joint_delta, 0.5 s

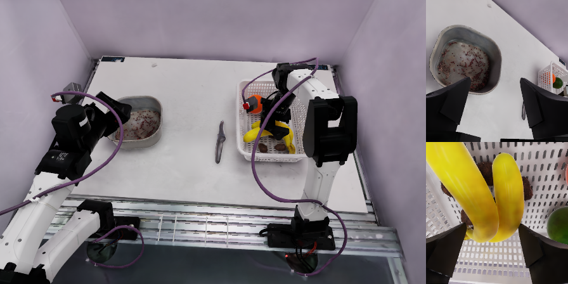R joints 8 116 93 -69 -12 -77, 365 -249 67, -6 19 -98, 99 -8 -8, 84. L joints -6 40 36 -14 -7 -38, 288 271 226, 95 1 -30, 19 -81 55, 84. Camera -164 -49 821, 52 3 -85, 5 -100 -1

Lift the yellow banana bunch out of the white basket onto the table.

R507488457567501521500
